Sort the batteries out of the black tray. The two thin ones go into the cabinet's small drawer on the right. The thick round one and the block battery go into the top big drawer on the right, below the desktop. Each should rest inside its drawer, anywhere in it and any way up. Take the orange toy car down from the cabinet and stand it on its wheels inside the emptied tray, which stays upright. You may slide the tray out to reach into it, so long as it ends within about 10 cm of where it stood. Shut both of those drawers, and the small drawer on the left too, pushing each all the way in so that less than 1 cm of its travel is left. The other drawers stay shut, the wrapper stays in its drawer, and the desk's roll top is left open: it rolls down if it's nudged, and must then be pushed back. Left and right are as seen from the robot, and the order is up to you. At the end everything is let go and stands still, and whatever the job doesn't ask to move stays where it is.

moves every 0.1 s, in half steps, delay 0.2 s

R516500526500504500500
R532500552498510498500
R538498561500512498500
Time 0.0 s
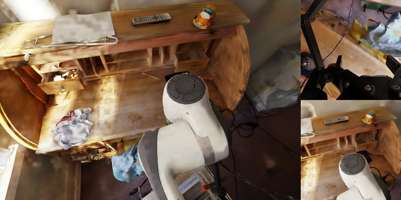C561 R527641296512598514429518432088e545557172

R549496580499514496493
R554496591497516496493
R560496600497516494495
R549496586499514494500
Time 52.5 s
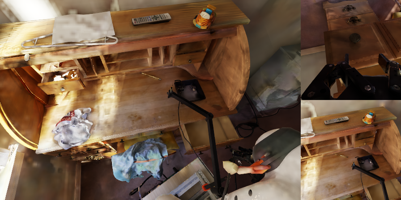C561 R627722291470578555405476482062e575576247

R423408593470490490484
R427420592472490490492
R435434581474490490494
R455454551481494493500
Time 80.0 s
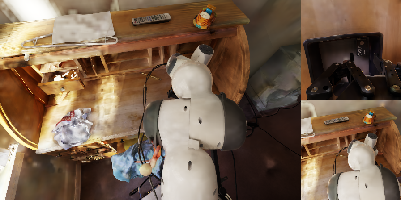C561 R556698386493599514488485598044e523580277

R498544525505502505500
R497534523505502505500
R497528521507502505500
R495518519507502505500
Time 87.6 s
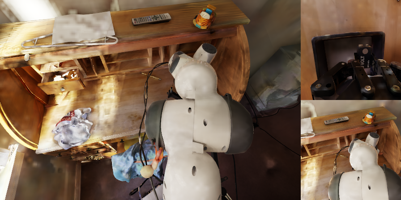C561 R557693384491598515488484598028e525577274

R534472432495474509490
R534468416496470511490
R532468402496464513490
R518470416496472513490
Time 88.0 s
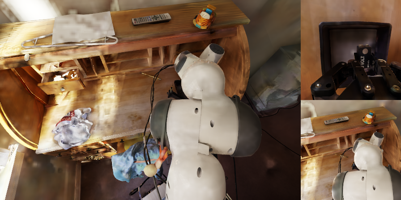C561 R565692380489598514479484596028e528575273

R517474412498470512490
R518480408498468512490
R523484399500464512490
R513486415500472510490
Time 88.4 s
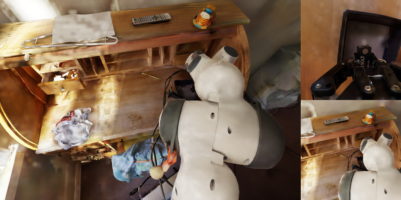C561 R573690370485598511466484593028e533571269

R515486415502470510490
R517488412502468512490
R522492406502464512490
R514490419502472512490
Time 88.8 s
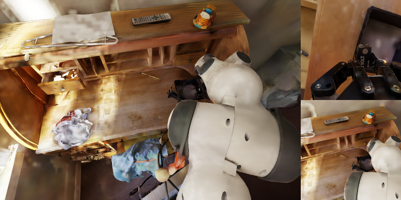C561 R580690360481598509454483587028e537568265

R516494419504472512490
R516496417506468511490
R521500410506466513490
R509496426506472511490
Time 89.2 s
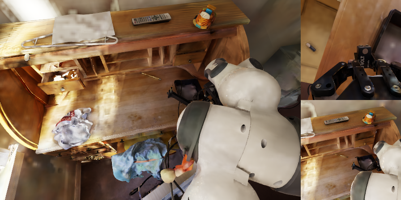C561 R587691350478597507443481580028e541567262

R511500426506472511490
R511504426508468511490
R514510419508464513490
R517522414508462513490
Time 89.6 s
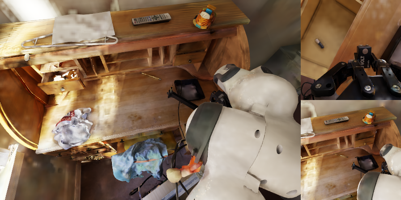C561 R594693341475597505433479571028e544566260

R518532416508460513490
R515536425508462511490
R506552436507462509490
R501566443507462507490
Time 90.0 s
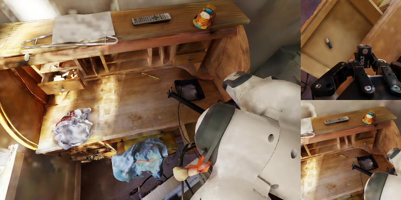C561 R601698329471596503422475557028e549567259

R499576452507462505490
R496586462507464503490
R494594471506466501490
R492598477508468501490
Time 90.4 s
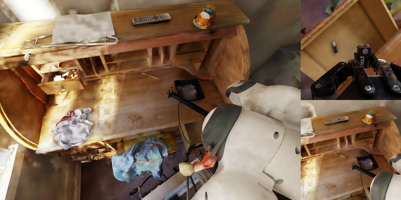C561 R603708321469595499413472542028e553570261

R492574485506478501490
R490572489508484501490
R493574495508486501490
R493584497510488500490
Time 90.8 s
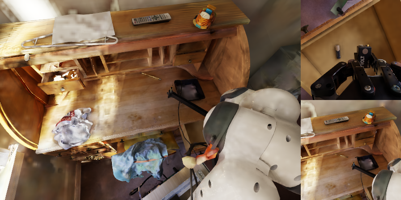C561 R602721317470595496409473530028e556576265

R493568497508490501490
R492574503508498501490
R491576509508504501490
R492578513508508501490
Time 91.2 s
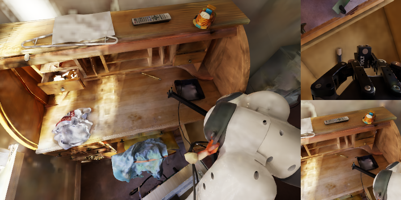C561 R602732316471596497407473526028e559582268

R494566511506506501490
R496560511506504501490
R496548511506504499490
R496540511506504499490
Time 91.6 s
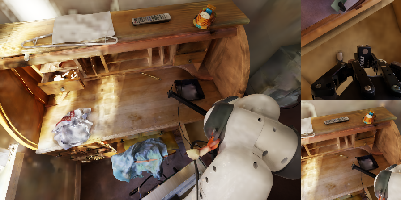C561 R600743316471596499408472529028e561588271

R496532511506502501490
R495526509
R497522509
R497522507
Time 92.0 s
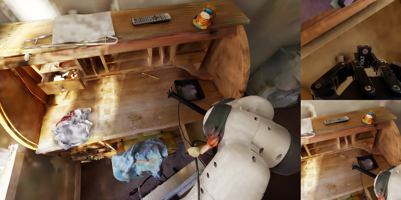C561 R600748317471596500409472530028e563592273

R497520507
R497522507
R497518507
R497512507
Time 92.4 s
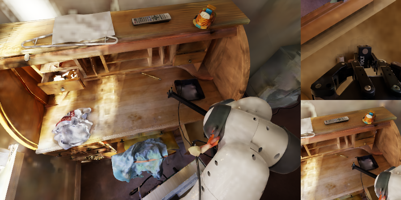C561 R600751317471596501409472530028e564594273

R497506507
R499502504504500499516
R499500504504500499516
R498500502504500499516
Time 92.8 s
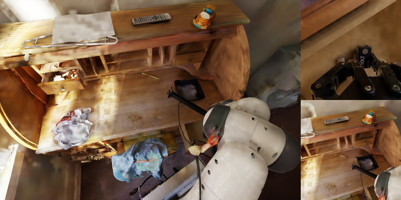C561 R600753318471596501409472530027e564596274

R496500501502500500509
R496500499
R497500496
R497500494
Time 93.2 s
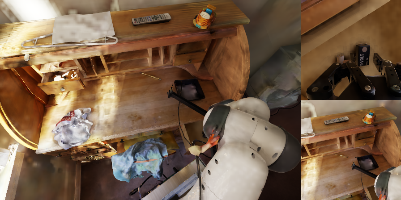C561 R600753319471596503409472530044e564596274

R497500494
R497498494
R497498496
hold
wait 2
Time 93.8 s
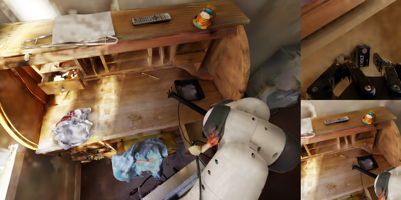C561 R599753318471596502409472530043e564595274

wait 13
R502472500
R502444500
R507400493504496499492
R508366487508490499492
R514344470516482500474
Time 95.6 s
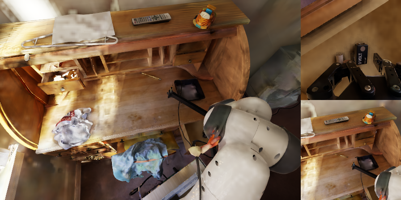C561 R600748319472596504409472530041e563590271

R514334457522476499480
R521350424532478499470
R527368399541482502480
R527412387541492506487
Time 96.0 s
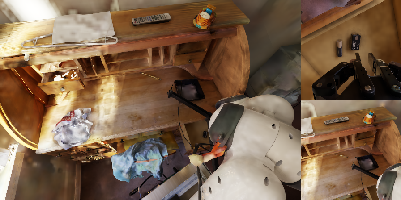C561 R604727317475596512406473518013e561576261

R527448387537500506500
R523474397535504507500
R510488434525504506500
R510506446525504504500
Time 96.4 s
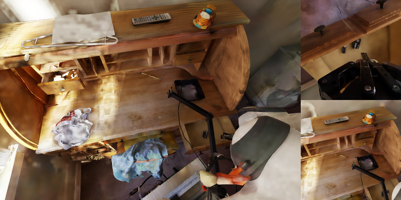C561 R610716299473591531406469511000e563566247

R513518452529504502500
R516528445533506501500
R516524459527504502500
R516548473522502499500
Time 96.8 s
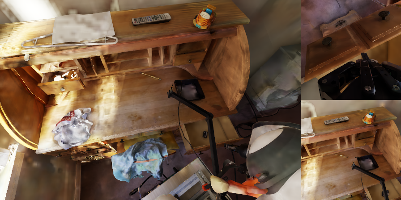C561 R611718289475587543406467511000e567565241

R513568492521500493500
R507590503521498491500
R507580507515498494500
R514588512513498490500
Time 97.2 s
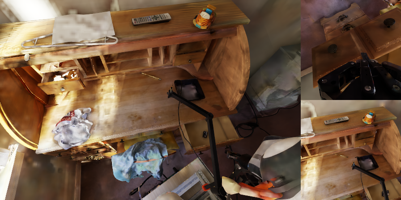C561 R611724284478582552405469509000e572568239

R521592521512500488500
R522584525510500486500
R518572542509500491500
R517556558505500493500
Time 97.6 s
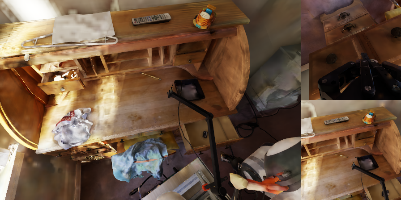C561 R609735284481580556404473507000e579575240

R516538578505500495500
R514526589
R509520600
R504516607
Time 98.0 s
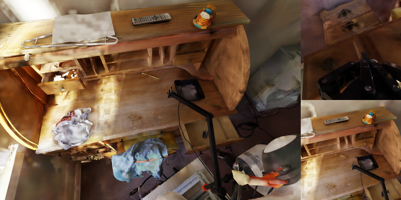C561 R608740291482579558404474506000e581580244

R503514603
R501514611
R499514615
R502514607
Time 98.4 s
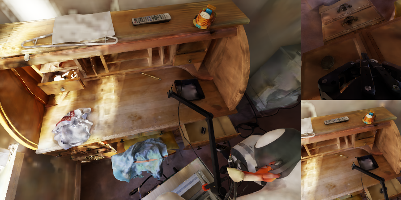C561 R606740302483580557403476504000e580581248

R501514611
R500514617
R502516607
R502516609
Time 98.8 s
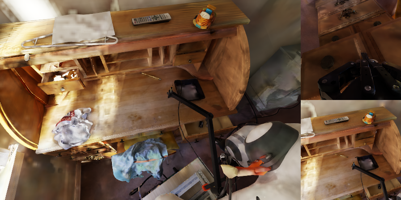C561 R604740313483580557403476504000e578583253

R502516605
R505516596
R505516588
R508516578
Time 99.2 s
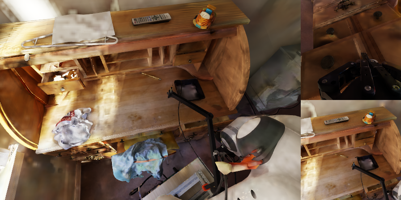C561 R602740324482580557403476504000e576585257

R511516561
R513516557
R514516552
R512514553
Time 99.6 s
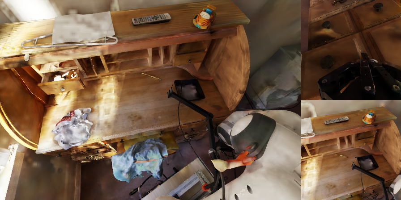C561 R600740330482580557403476504000e574587260

R512514553
R510514553
R510514553
R512514551
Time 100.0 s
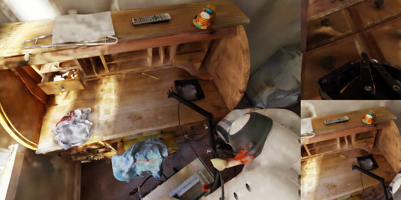C561 R600740333482580558403476504000e574588261

R513514545
R514514538
R513512534
R515512532
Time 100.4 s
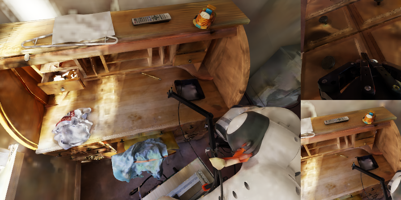C561 R600741335483580558403476504000e574589262

R513510530
R510506529
R506502529
R504498528
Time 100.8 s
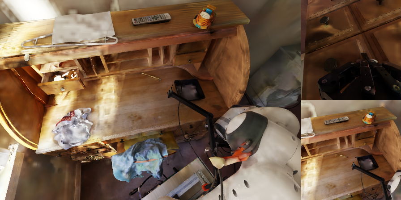C561 R601742336483580557403476506000e574590263

R502496528
R502494528
R500492528
R500492528
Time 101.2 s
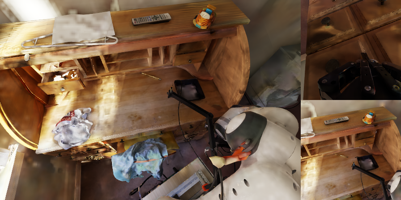C561 R602743336484580557403476507000e574591263

R506488499
R514484470
R514482457
R520470432502498500514
R521456410502496500508
R518442394502494500505
R507444412502492500500
R498404434496488501527
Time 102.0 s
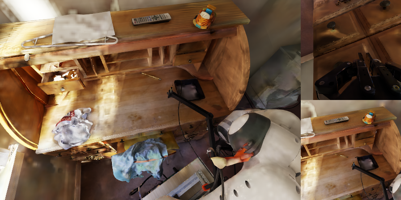C561 R606742328485581557403476508008e575588260

R491370453492482501527
R484336474488482500540
R478362477490488502540
R471358480488488502531
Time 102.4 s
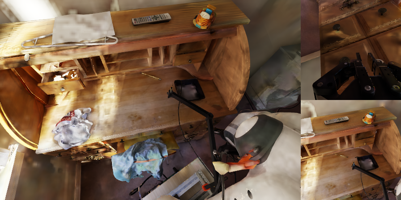C561 R609730324483583553403478503028e571579256

R461360486486490502538
R459352494486492502530
R453344509488498502529
R446344518490502502521
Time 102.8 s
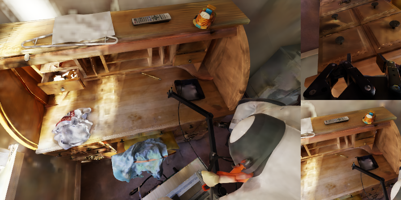C561 R608711328482586548402480500064e561567251

R439350525492506501515
R437358528494508501506
R438368532496512501500
R440374533496514501500
